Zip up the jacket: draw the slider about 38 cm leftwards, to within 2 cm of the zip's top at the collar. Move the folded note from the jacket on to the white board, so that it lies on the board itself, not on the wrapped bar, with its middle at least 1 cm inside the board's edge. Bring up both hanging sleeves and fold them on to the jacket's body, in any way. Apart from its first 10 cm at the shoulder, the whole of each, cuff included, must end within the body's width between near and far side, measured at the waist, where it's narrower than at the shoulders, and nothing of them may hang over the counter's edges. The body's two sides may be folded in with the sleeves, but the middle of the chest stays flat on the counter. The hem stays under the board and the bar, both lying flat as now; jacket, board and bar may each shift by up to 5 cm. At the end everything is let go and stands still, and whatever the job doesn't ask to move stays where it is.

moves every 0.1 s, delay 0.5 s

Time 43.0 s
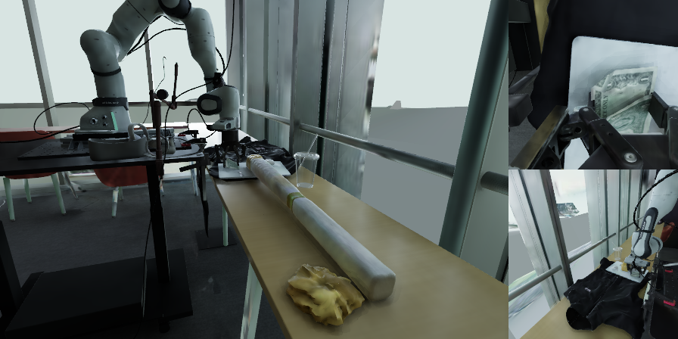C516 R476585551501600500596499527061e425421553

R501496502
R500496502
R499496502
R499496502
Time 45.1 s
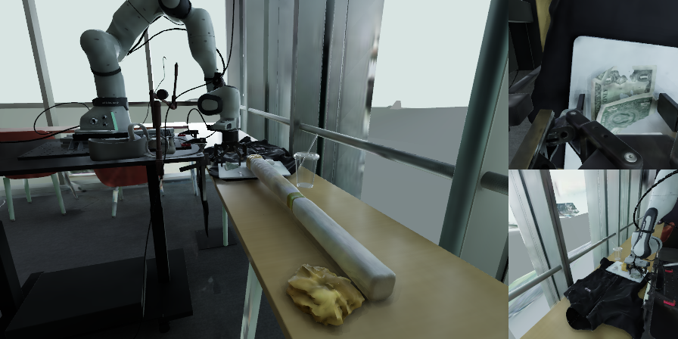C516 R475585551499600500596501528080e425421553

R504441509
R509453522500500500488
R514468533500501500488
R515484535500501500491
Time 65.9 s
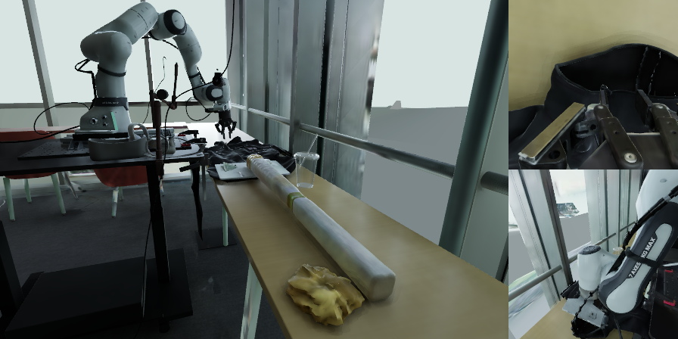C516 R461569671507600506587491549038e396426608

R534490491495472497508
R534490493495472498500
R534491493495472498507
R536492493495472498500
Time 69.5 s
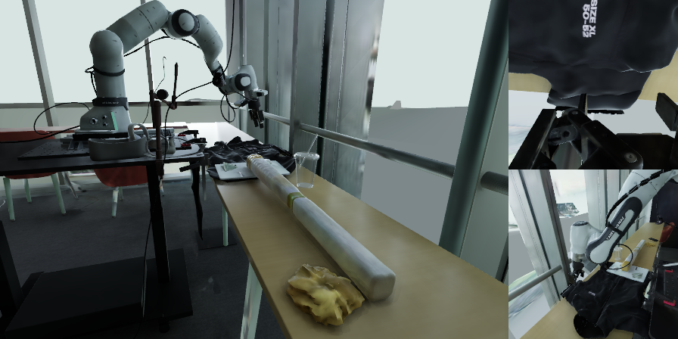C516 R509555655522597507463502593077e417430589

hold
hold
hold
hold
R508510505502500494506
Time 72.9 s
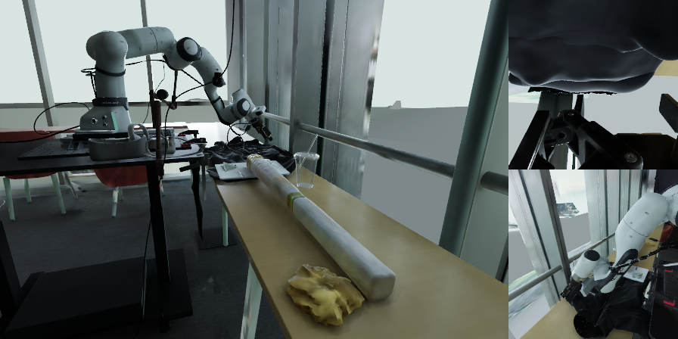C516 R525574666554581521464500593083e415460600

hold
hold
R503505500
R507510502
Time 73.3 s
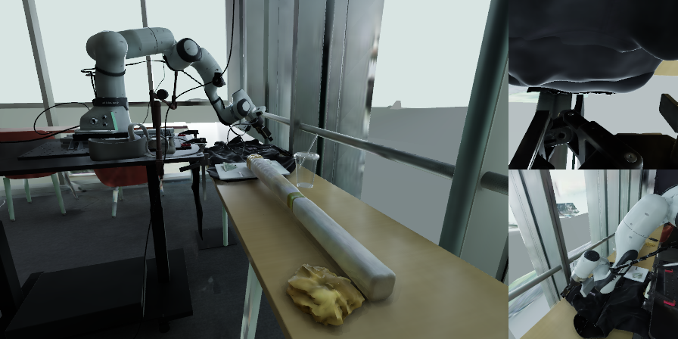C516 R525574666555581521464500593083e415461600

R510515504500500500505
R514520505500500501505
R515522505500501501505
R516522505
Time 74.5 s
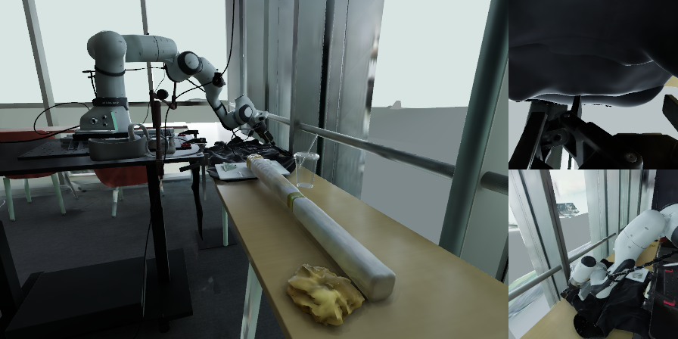C516 R529583669555581520463501593088e416477596

R508509499
R507506498
R506504497
R505502497
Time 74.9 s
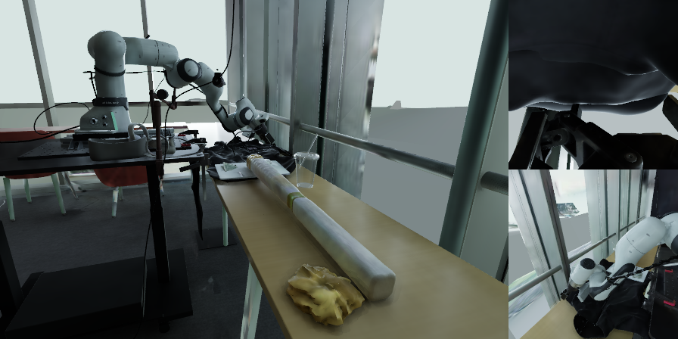C516 R530586669554581521463501593088e415484594

R505500496
R505500496
R504500495
R504501495
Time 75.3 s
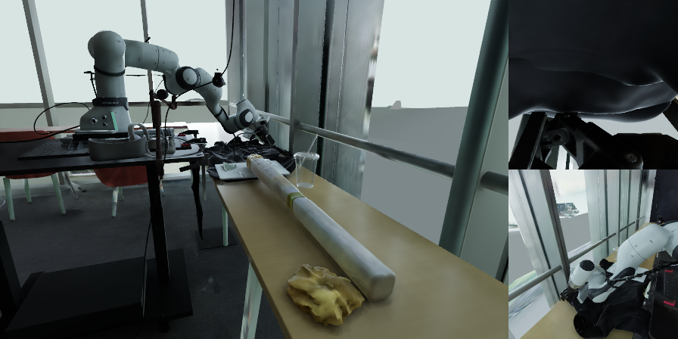C516 R531588670554581521463501593088e414491591

R503501497
hold
hold
R499501502
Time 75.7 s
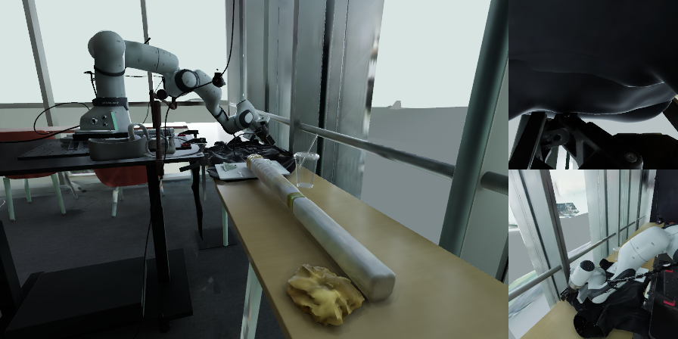C516 R531588670555581521463500593088e413493590

hold
hold
hold
R499500501500500500460
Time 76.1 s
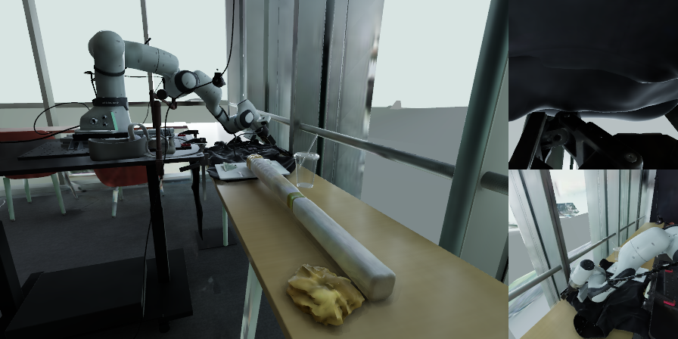C516 R532588669555581521464500593088e413494589

R499500501500500500460
R499500501500500500460
R499500501500500500460
R499500501500500500460
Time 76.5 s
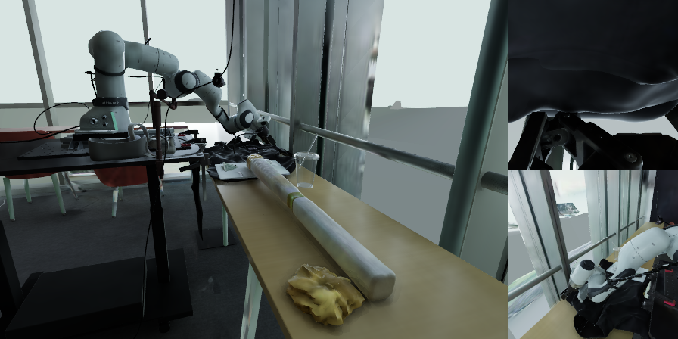C516 R532588669554581521464500593088e413494589

R499500502500500500460
R497499505500500500460
R497500505501500500461
R497500505501500500463
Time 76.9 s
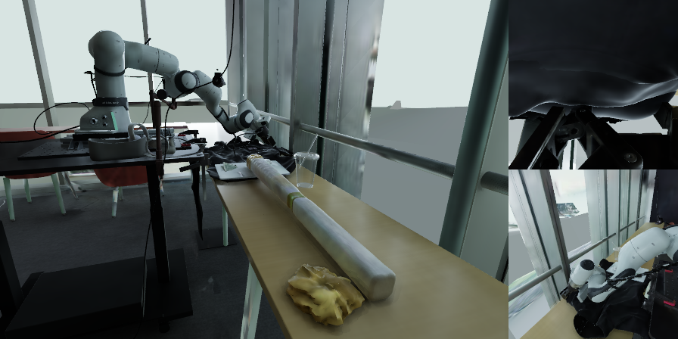C516 R532588669554581521464500593056e413494589

R497500505501500500463
R497500505501500500463
R497500505
R497500505
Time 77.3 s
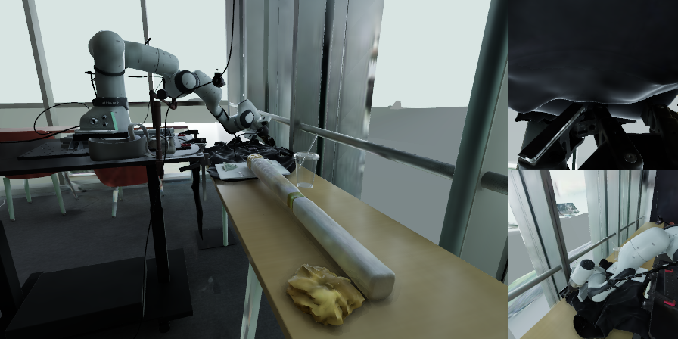C516 R533588668554581520464501593038e413494589

R497500505
R497500505
R497500505
R497500505
R497500505
R497500505
R497500505
R497500504
R497500504
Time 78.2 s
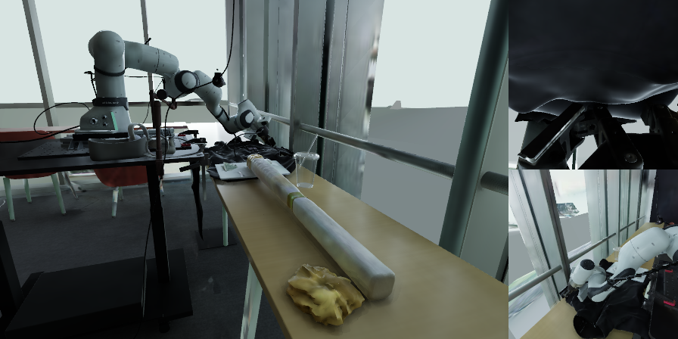C516 R533588668554581520464501593038e413494589

R498500504
R498500504
R498500504
R498500504
R498500503
R498500503
R498500503
R498500503
R498500503
R498500503
R498500503
R498500503
R498500503
R499500502
R499500502
R499500502
R499500502
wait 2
R499492501501500499490
R499484501501500497490
R499477500502500496490
R500470500502500495490
R501465498502501495490
R501462497501501495490
R501460497502501495490
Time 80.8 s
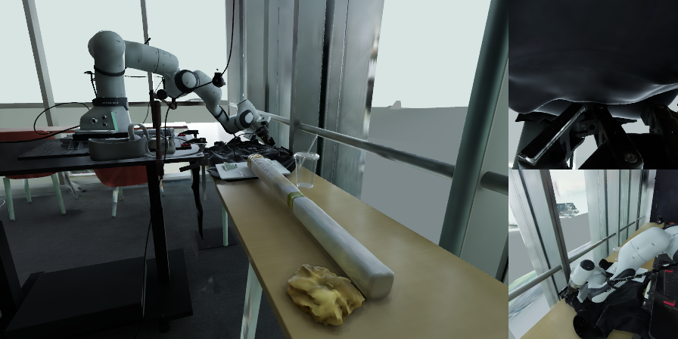C516 R532588669555581521464500593038e413491591

R500460496502501496490
R500460496502501496490
R499460496501501496490
R499460496502501495490
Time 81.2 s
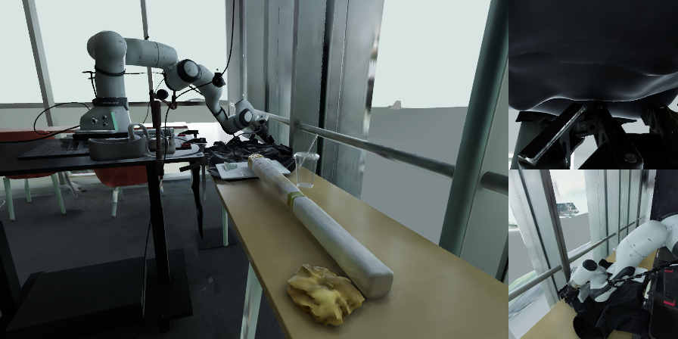C516 R531583670559577523463500593038e414481596

R498460496502501495490
R498460495502500495490
R497461495502500495490
R497460496502500496490
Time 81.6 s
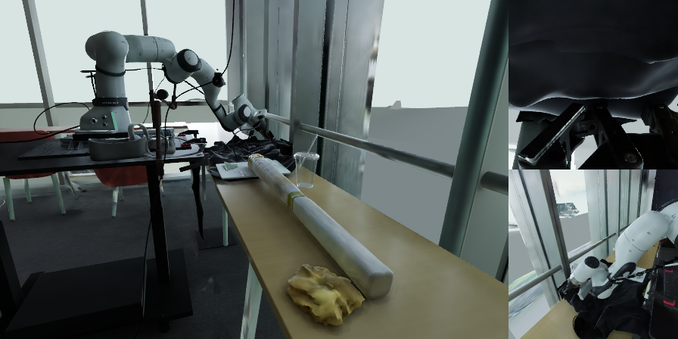C516 R531574669563574525464500593038e413471601

R497460496501500496490
R496460496501500496490
R495459496501500497490
R494460496501500497490
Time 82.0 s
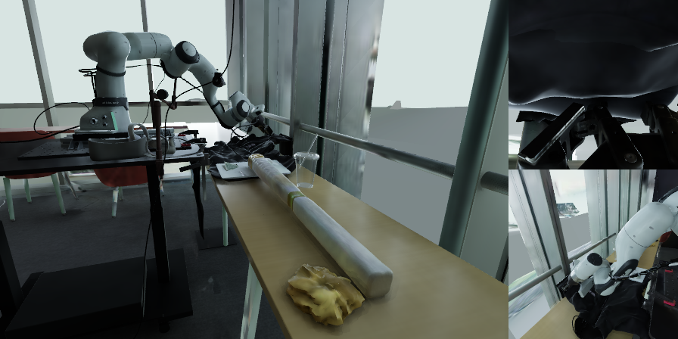C516 R530568669566571525464500593038e410464605

R493460496502500497490
R493460495502499497490
R492461496502499497490
R491462496502499497490
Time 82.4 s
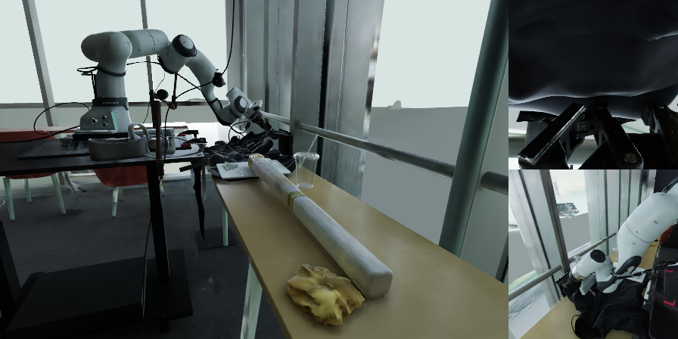C516 R528560668568569526464501593038e406457609

R490462496502499497490
R489463495
R487464495
R486465495
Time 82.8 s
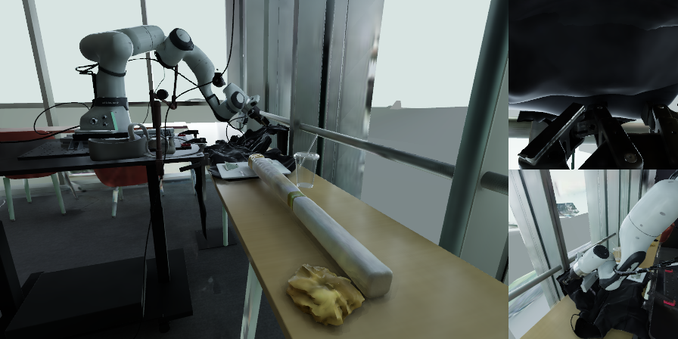C516 R525553666570567526465501594038e402451612

R485466494
R483468494
R482469494
R481472493500499501490
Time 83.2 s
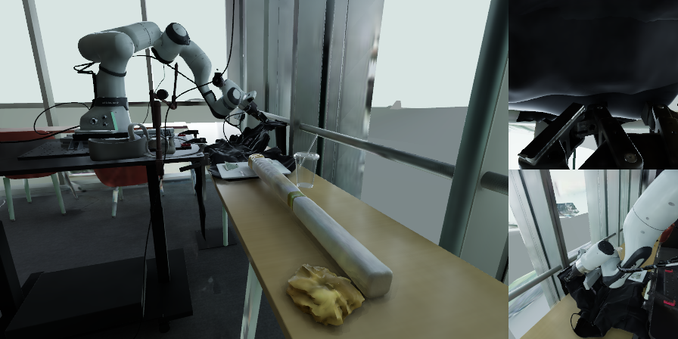C516 R521547665571565527465501593038e398445614

R480475493
R480478493
R482481493500499501490
R485483495
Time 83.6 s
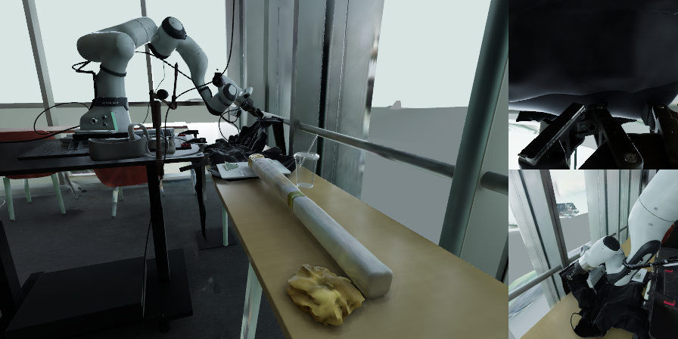C516 R515542662571565527465500594038e393438615

R491484497
R494485498500499501490
R496485498
R496485498
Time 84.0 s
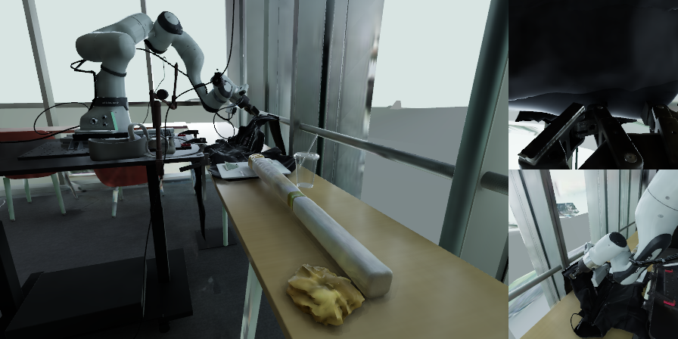C516 R509539660570566526465500594038e389433615

R495485498
R494485498
R497485499
R499486500
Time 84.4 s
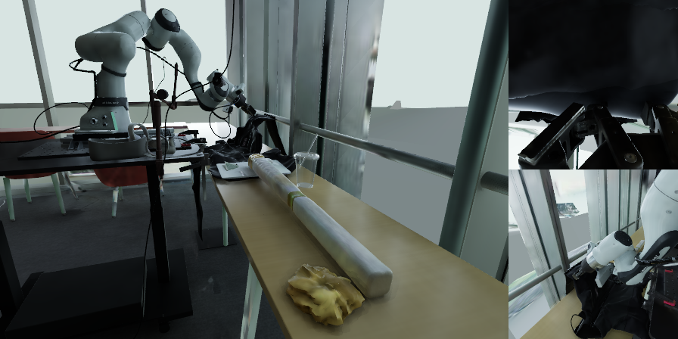C516 R505539659570567526465500594038e387431616

R502486501
R504487502
R504487503
R505487503
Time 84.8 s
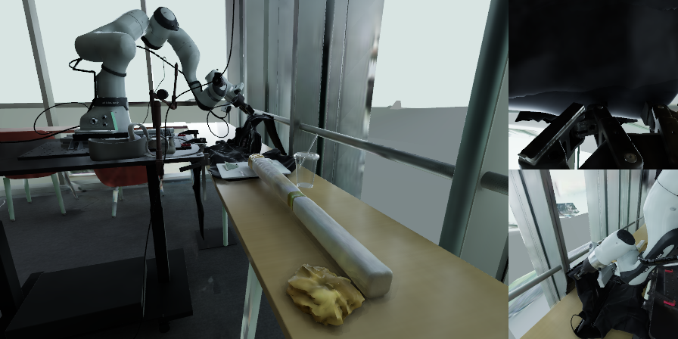C516 R503539658569567526465500594038e385429616

R505488503
R504490502
R502494502
R501498502
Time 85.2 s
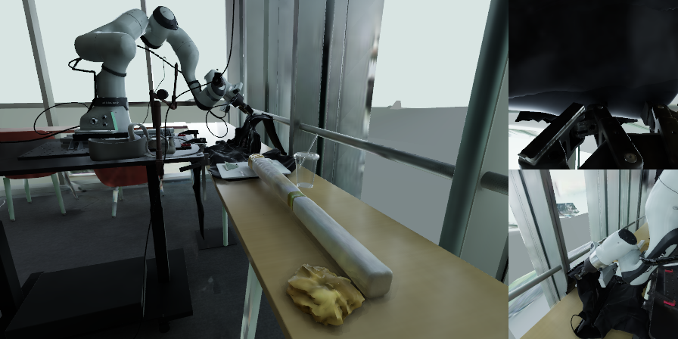C516 R502538657569567526465500594037e385428616

R500501502
R500502502
R500502502
R500501502
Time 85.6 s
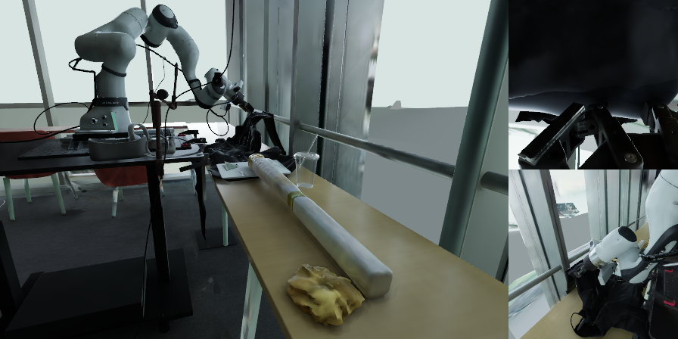C516 R503535657570566526465500594037e385427615

R501501502
R501501502
R501501502
R501501502
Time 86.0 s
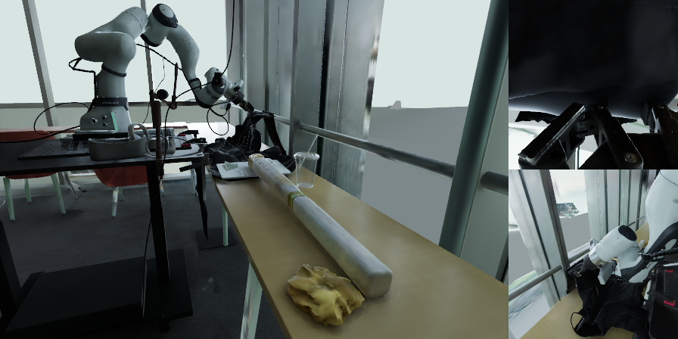C516 R503535657570567527464500593037e385426614

R501500502
R501500502
hold
hold
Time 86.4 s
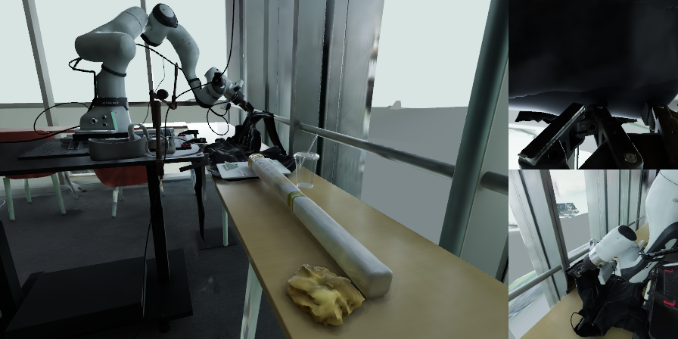C516 R503535657569567527464500593038e385426614

hold
hold
hold
hold
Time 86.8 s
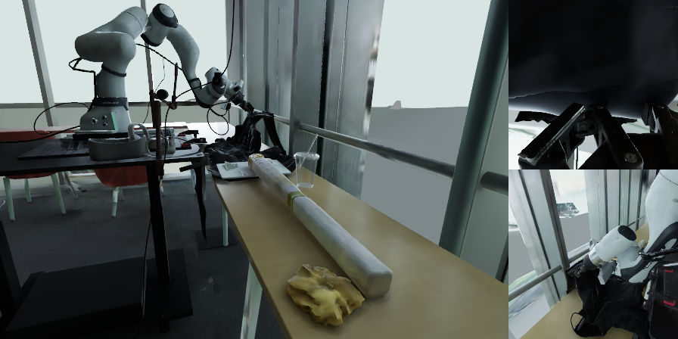C516 R503535658569567527464500593038e385426614

hold
hold
hold
hold
R494504498500500502490
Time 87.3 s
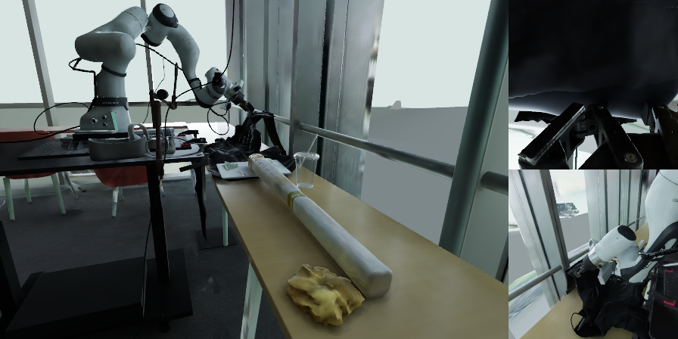C516 R503535658569567527464500593038e385426614

R488509495499500503490
R482513493499500504490
R477516490498501505490
R473518487498501506490
R470519485498501507490
R469520484498501507490
R468523484497501507490
R467529485497501508490
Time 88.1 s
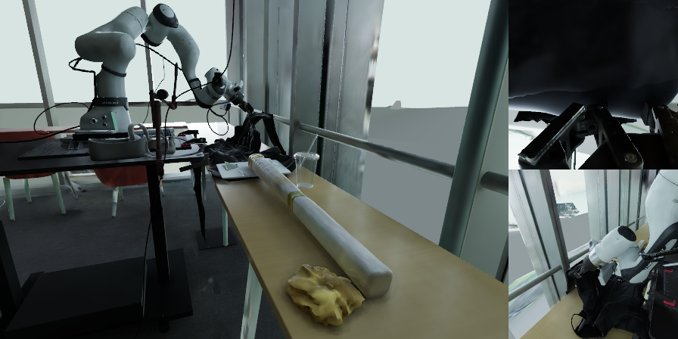C516 R501537658568568527463500593038e385426614

R468535486497501508490
R471537487497501509490
R476537489497501508490
R482537492497501508490
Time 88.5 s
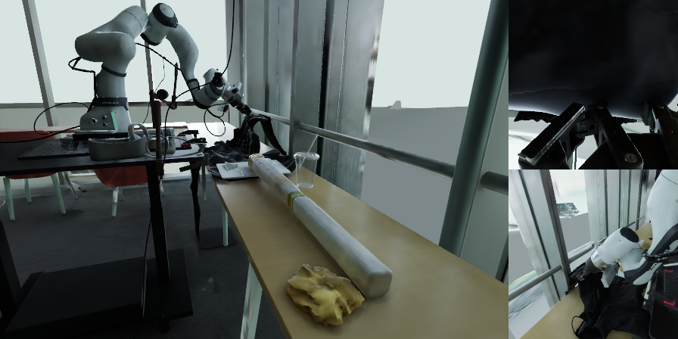C516 R498539656566570526463500593038e385425614

R486537494497501507490
R490537496497501507490
R494535498497501506490
R495534498497501506490
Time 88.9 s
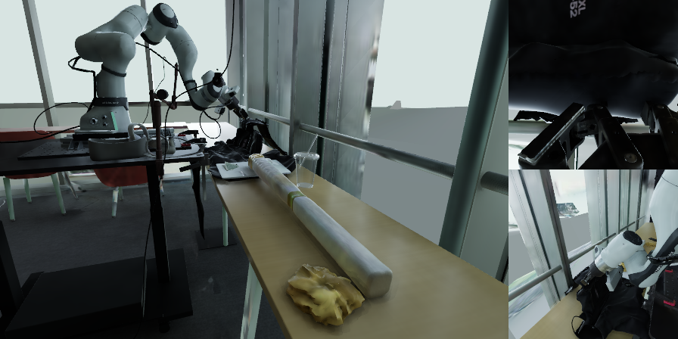C516 R493547654562575524463500593038e386425614

R492532497497501505490
R490533496497501505490
R488534495497501505490
R487536494497501506490
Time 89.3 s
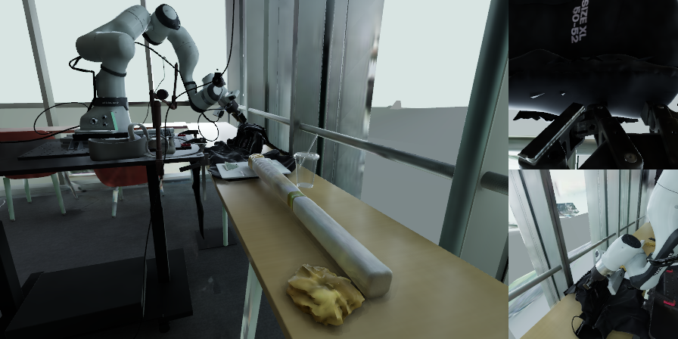C516 R492552654558578523463500593038e389426612

R487537494497501506490
R487538493497501506490
R486536492497502506490
R485534491497502506490
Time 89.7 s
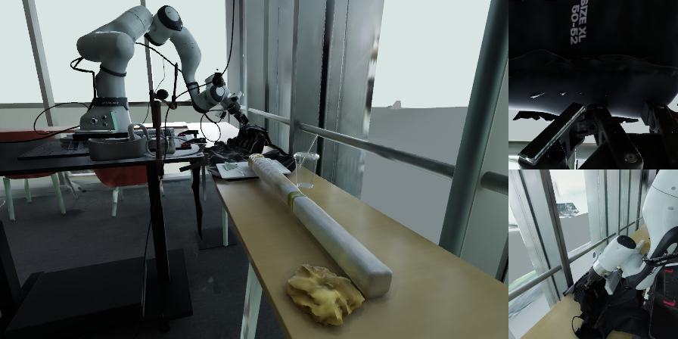C516 R494553654558578523463500593038e392428612

R483533490497502505490
R482532489497502505490
R481531489497502505490
R481531489497502505490
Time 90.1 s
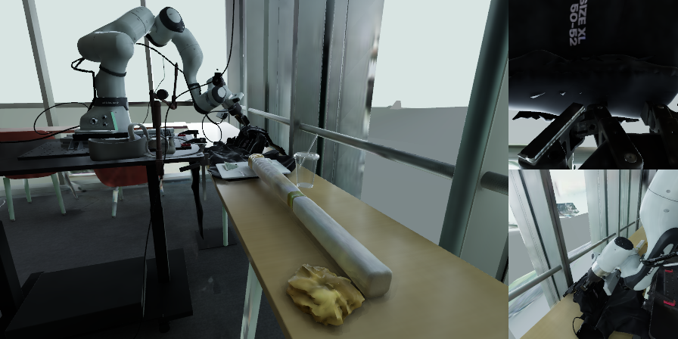C516 R495555655556579523462499593038e394429611

R481530489497502505490
R481529489497502505490
R481528489497502505490
R481528488497502505490
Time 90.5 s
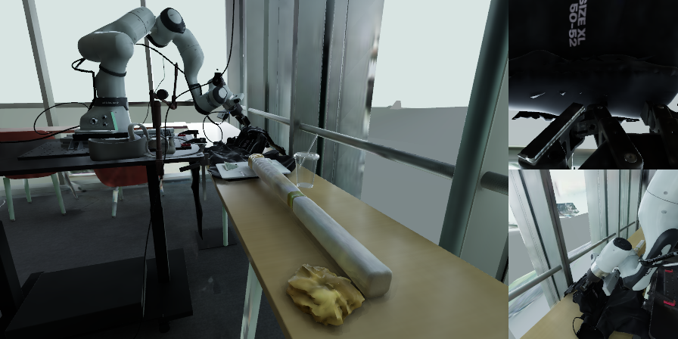C516 R495556656556579523462499593038e394430611

R481528488497502505490
R481528488497502505490
R481527488497502505490
R481527488497502505490
R481527488497502505490
R481527488497502505490
R481527488497502505490
R481527488497502505490
R500500500500500500490
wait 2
R498501499
R498502499
R497502499
R497502499
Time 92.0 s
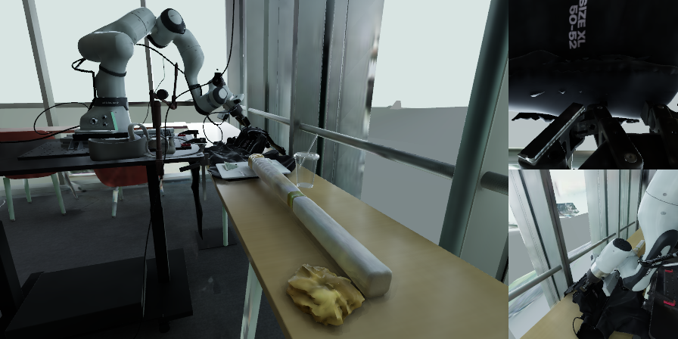C516 R496557656556579524462499593038e395430611

R497502499
R497502499
R498494499
R500486499500501499490
R501478500
R501470500
R499465499499501499490
R496463497
R492464495
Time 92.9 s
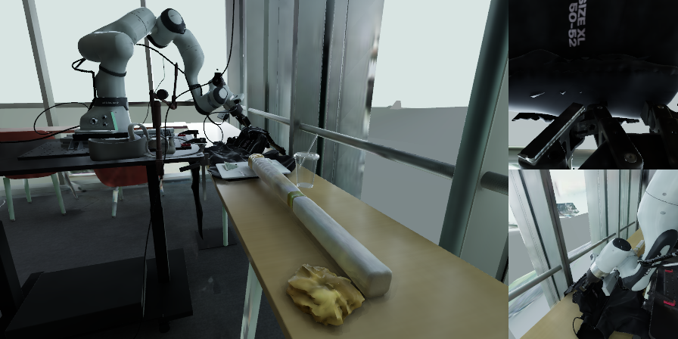C516 R496556656556579524462499593038e395430611

R488465494498501502490
R483469491498501503490
R479471490497501504490
R474477487497501506490
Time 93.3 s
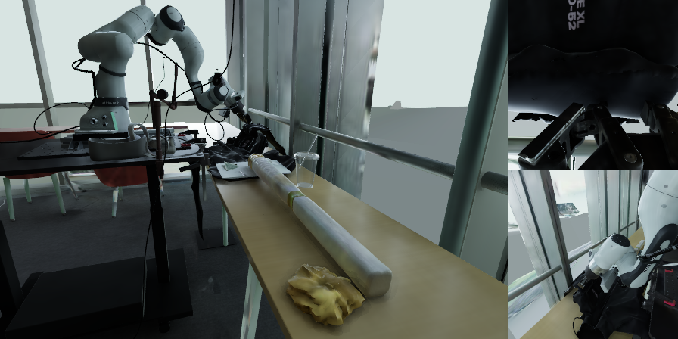C516 R498550657558578524462499593038e394426609

R470483486497501507490
R468488485497501508490
R467492485497501508490
R467496485498501507490
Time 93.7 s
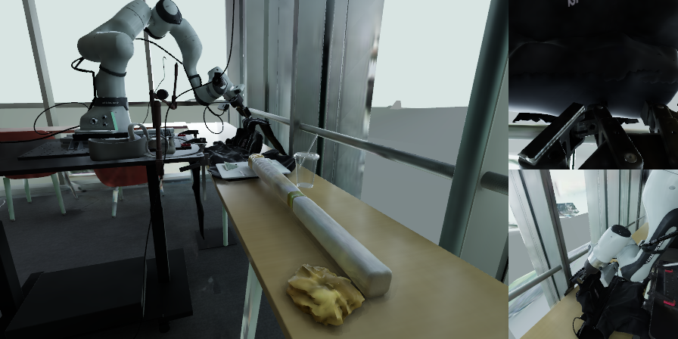C516 R496542657556579523463500593037e391419607

R467499485498501507490
R469501487498501506490
R472501488498501506490
R476500491499501505490
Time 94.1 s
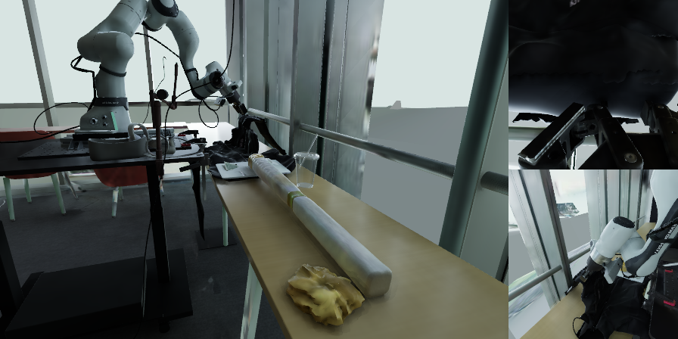C516 R489540654552583520463501593037e389412603

R483498493499501504490
R485497494500501503490
R487497495
R487497495500501503490
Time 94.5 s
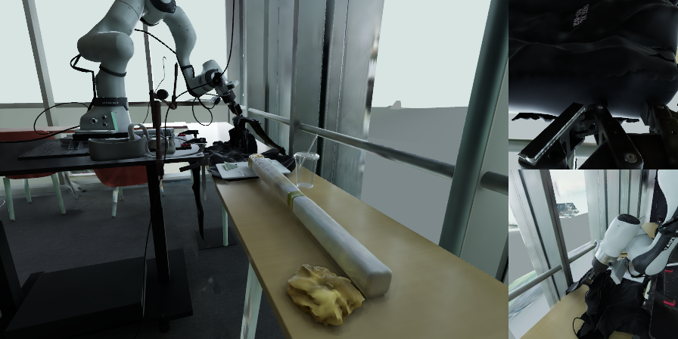C516 R482541651547586518463501593037e387408601

R486498496
R486498496500501503490
R488497496
R491496498
